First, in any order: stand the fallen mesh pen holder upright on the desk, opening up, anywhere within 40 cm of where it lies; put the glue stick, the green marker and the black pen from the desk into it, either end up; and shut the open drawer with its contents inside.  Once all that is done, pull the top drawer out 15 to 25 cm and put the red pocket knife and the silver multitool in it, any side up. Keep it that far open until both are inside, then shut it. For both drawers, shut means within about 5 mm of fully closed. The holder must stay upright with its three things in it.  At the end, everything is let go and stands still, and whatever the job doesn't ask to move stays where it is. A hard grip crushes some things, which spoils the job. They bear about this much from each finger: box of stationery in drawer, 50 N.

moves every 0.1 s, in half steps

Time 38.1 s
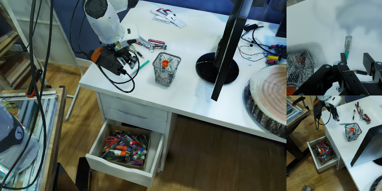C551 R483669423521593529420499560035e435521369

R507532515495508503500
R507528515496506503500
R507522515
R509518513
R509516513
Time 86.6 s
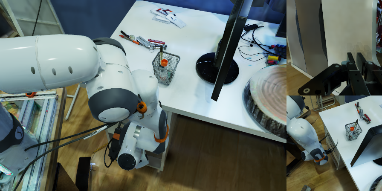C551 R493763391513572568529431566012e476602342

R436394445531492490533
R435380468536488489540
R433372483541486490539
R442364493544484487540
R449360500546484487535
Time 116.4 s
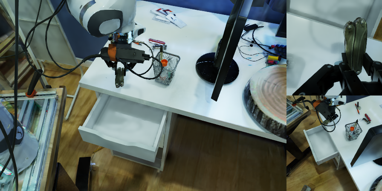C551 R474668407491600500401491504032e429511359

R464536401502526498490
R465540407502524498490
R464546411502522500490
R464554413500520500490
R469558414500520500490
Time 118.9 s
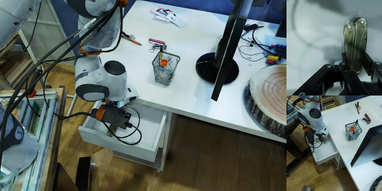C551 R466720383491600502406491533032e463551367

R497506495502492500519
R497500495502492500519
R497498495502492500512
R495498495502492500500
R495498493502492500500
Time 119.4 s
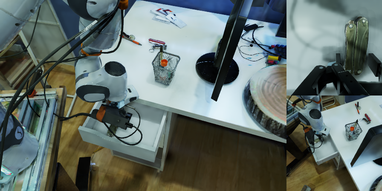C551 R466720384492600502406492532051e463552367

R493498493502494500500
R493496493
R493496495
R493496497
R496496501
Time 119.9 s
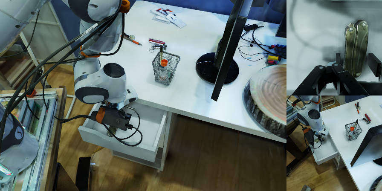C551 R466720383492600503405491529051e464552366

R498496500
R500496502
R502496500
R502496500
R502496500
R502496500
R502496500
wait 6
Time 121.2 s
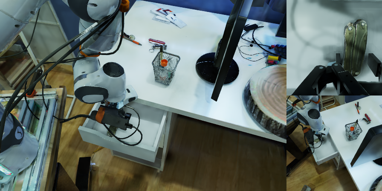C551 R466720383492600503405492529051e464552366

hold
R502466500
R504432499
R508390509500492500500
R507360517500482500500
R508340529500470500500
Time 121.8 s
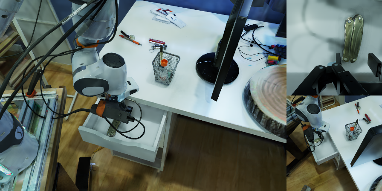C551 R468710384493600503404492526051e460542364

R507332535500458498500
R508330541499452496495
R508332541499448496495
R515350554501446496495
R521364565501444496500
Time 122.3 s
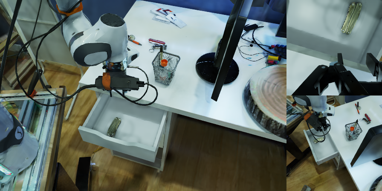C551 R471679395495600503400496496045e436516360

R527402574501448496500
R534434579501454496500
R539460584500458498500
R544484589500460498500
R549496592500462498500
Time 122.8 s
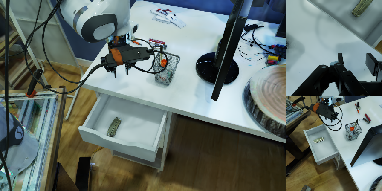C551 R476666409498600504405499470044e428510357

R552508598498464498500
R542516577498472498500
R541522582498472498500
R542522586498470498500
R546520597498466498500
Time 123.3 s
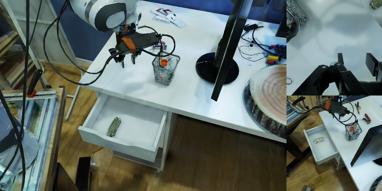C551 R482665422500600504411502454044e431514362

R537520582498472500500
R540520586498472500500e539548541
R540522590500470500500
R545520601500468498500
R539522582500474500500
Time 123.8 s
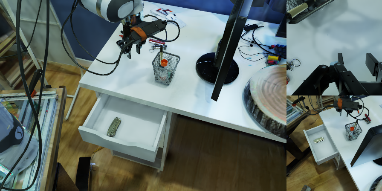C551 R488664436501600505420504440044e434519367

R541522584500474500500
R542524587498470500500
R546522599500468500500
R539522582500474500500
R540524586500474500500
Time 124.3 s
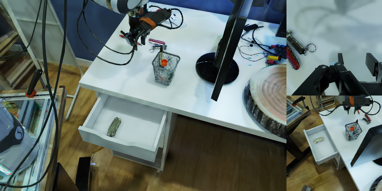C551 R493664448502600505429505430044e438525372

R542526587498470500500
R546526599500466500500
R539526584500474500500
R540532586500474500495
R540536590500472500495
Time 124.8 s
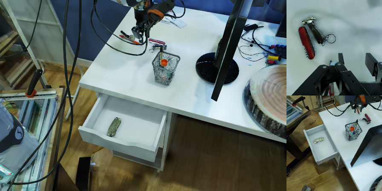C551 R499665462503600506442507419041e441534377

R542536596500468500500
R537536582500474500500
R535540575500476502500
R531540565500478502500
R529540562500480502500
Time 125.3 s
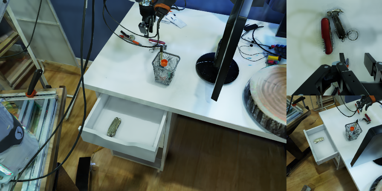C551 R504667474504600507454508411039e445545382

R525538554500482502500
R522536547500486502500
R518534541500488502500
R515532536500488502500
R513530532500488500500
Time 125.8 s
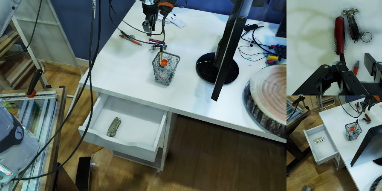C551 R507669480504600508460508409039e446552385

R510528531500490500500
R510528529500490502500
R507528525498492502500
R504526520498492502500
R503526516498494502500
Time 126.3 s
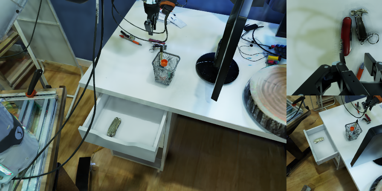C551 R509670483504600508463509408039e447556386

R500524512
R500524510
R498522509
R500520508
R502512508
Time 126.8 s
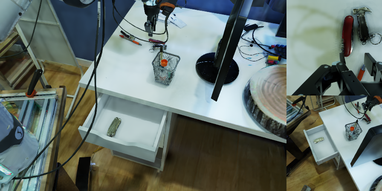C551 R508673484503600507465508407039e447559387

R503504505
R503498504
R502494500
R500496498
R497498496
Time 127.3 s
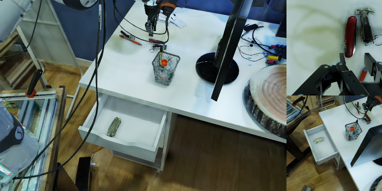C551 R509673485503600507465508407039e448561387

R497498496
R497498496
R497498496
R497498496
R497498496
R497498496
R497498496
R497498496
R497500496
R499498496
R499498496
R499496496
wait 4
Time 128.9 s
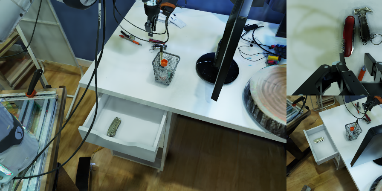C551 R509672484502600507465507407039e448560387

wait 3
R510530510502502500500
R518558517502506498500
R518560519502506498500
R519570523504506497500
R519572525504504497500
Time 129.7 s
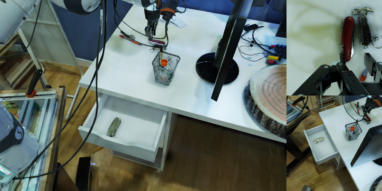C551 R509679483501600506464506407039e448565388

R517564525504504497500
R518558527505504495500
R515546526505504495500
R513534526505502495500
R513522524503502495500
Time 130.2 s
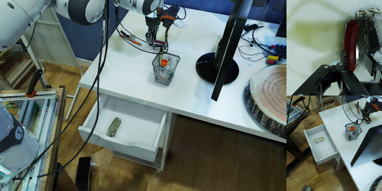C551 R509686484501600506463506407039e449572388

R511516524503502495500
R509512523503502495461
R508512519503502495461
R505512517501502496464
R505512517501502496474
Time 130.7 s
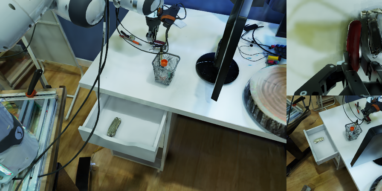C551 R510687485502600507463507407025e449574389

R505512515501502496475
R506512511502502498475
R505512507
R505512503
R504512499
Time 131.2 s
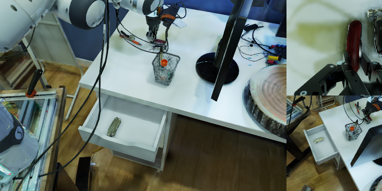C551 R511687487503600509463509407025e448575389

R502512498
R501500496
R501486496
R501456496
R501426494
R501396494
R498374492
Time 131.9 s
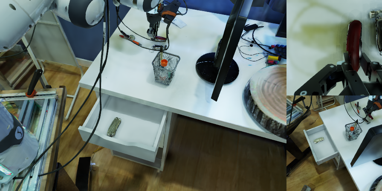C551 R512681489504599510463511408025e448573389

R493394485
R490424480
R487456476495500503490
R487476476
R489480478
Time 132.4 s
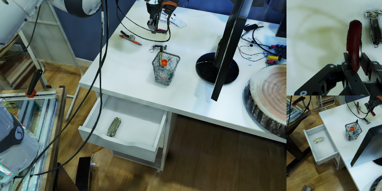C551 R512672489504599509463510408025e448566388

R492480481
R493482485
R492490489
R493498493
R496504499
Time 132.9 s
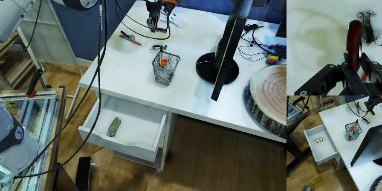C551 R511669486504600507463508407025e447562388

R498506502
R501506504
R501504506
R502502508
R504502507
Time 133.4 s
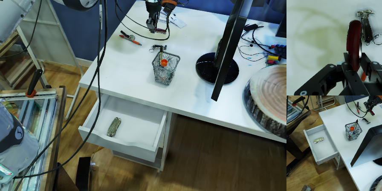C551 R511670486503600507463508408025e447562388

R504502507
R504502507
R504502507
R504502507
R504502507
R503502505
R501504504
R501504504
hold
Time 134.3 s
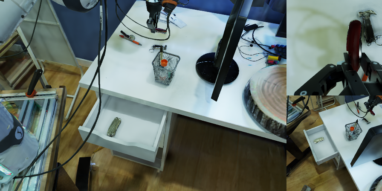C551 R511670486503600508463508408025e448562388

hold
hold
hold
hold
R494456481500510500490
R492414461500522500490
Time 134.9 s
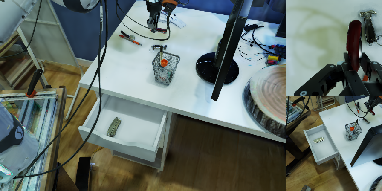C551 R511669487503600508462509408025e447561387

R487376437500532500490
R485350415498538500490
R484384418496530501490
R477400393496534501490
R467416368494538501490
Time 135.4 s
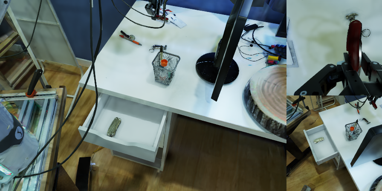C551 R511648480505599509446510416025e444543381

R467440356494540501490
R467452354496538499490
R465464356498534498490
R467476386500526498490
R467484388500524500490
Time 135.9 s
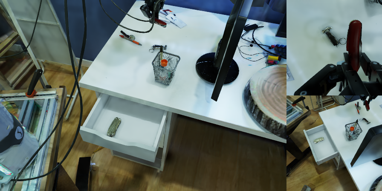C551 R509641461505600506432508427025e439526372

R467488388502526498490
R470492380502528498490
R474490399502522498490
R471488398502522498490
R471486396502524498490
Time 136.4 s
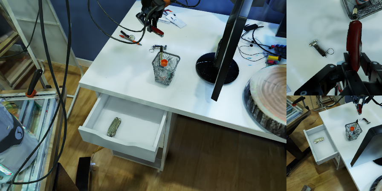C551 R506641446506600504424507436025e435518365

R471488385502528498490
R473488404502522498490
R472488400502522498490
R471486398504524497490
R469488388504526497490
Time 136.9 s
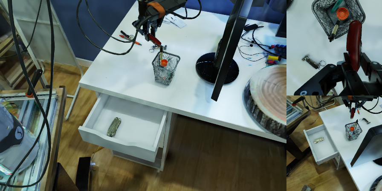C551 R504641431506600503417507445025e431512358

R473488405504522497490
R471486404504522497490
R470486402504524497490
R468488392504526497490
R472488410502522498490
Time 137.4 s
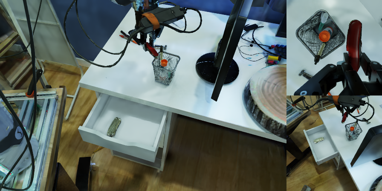C551 R502641416507600502411507456025e427507351

R471492406502522498490
R471496404504524497490
R471500394503528495490
R472498412503522495490
R473512414501524496490
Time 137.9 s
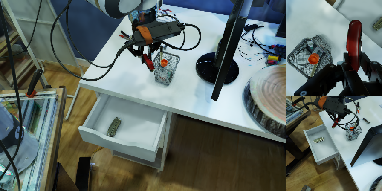C551 R500643402507600502406507468025e424504345

R473524416501526496490
R474540409501528496490
R477532427501522496490
R479544435501522496490
R483556444501522496490
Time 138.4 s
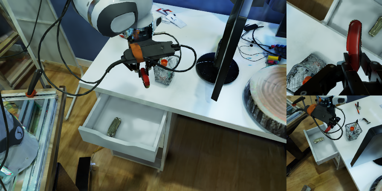C551 R497650390507600501402507481025e425504343

R483572444499524496490
R485562454499520496490
R487568458500522498490
R490574459502522498490
R489584457502526498490
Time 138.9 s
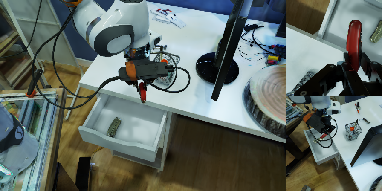C551 R496662383508600500401508493025e431508348

R489568465502520498490
R487572468502520498490
R486574470502522498490
R485582468502524498490
R487566474502520500490
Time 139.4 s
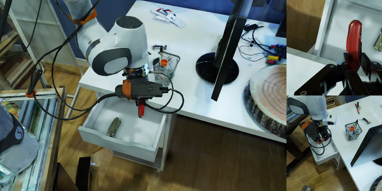C551 R495676377508600498400508504025e440515355

R490572480502516500490e558548517
R493578487504514497490
R496586491504512497490
R497596495502508498490
R496602499
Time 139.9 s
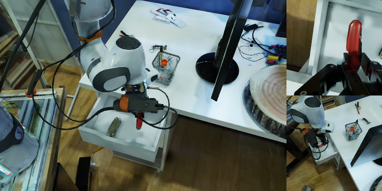C551 R494691373508600498401508510025e450526360

R499600504
R499602506
R499598506
R499592504
R499570504
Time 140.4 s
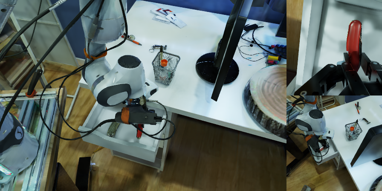C551 R494709373508600497401509511025e459542365

R499558506506504499490
R499546506506504499490
R499538506506502499490
R499532506
R497520507
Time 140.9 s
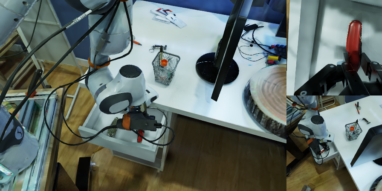C551 R494718373508600497401509511025e463551367

R495514507
R493512505
R493512505
R493514504
R493516504
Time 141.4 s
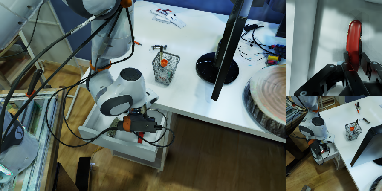C551 R494721373509600497401509511025e464554367

R493512504
R493506504504502499515
R493502504504502501515
R493502504504502501515
R491502504504502501508
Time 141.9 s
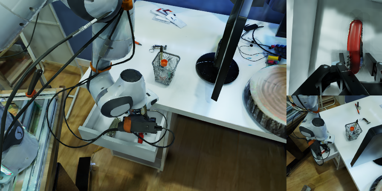C551 R495722374509600497401509511040e464556368

R488500502
R488500502
R488500502
R488500502
R488500502
R488500502
R488500502
R488500502
R488500502
R488500502
R488500502
R488500502
R488500502
R488500502
R488500502
R484470503
R480440504
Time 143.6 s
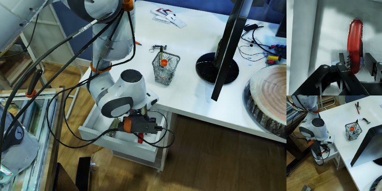C551 R495722374509600498401509511040e464554366

R480400504504504501495
R482364502504504501495
R475342489507508505485
R466332474510510508489
R450360445510510510482
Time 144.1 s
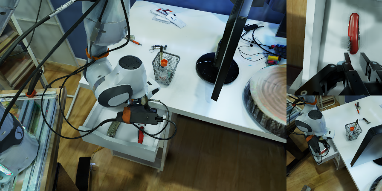C551 R496706375510599501401510514023e461541362

R439392418511510512491
R433422407508508511493
R430450404506506511494
R435464407507504507494
R438472416507502505495
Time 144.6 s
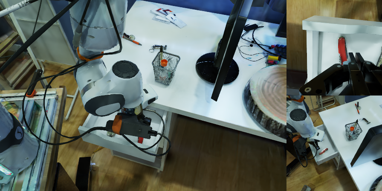C551 R488695359504600506402503522008e461528342

R441484418509502504495
R443494418511504504495
R448498423511504502500
R455526440511504502500
R461550459511504502500
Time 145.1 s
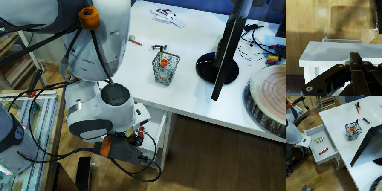C551 R481697343502599510404499526003e465530326

R469564478513504502500
R478554494511502502490
R488552502508500500497
R496544509506500501498
R498540513506500499500
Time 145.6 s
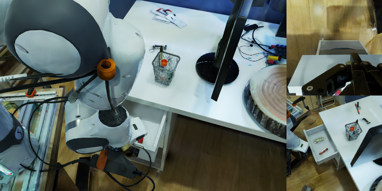C551 R478707340500599514404496529000e472541320

R498534513506500499500
R498528511506500499500
R498522509
R497518507
R497516507
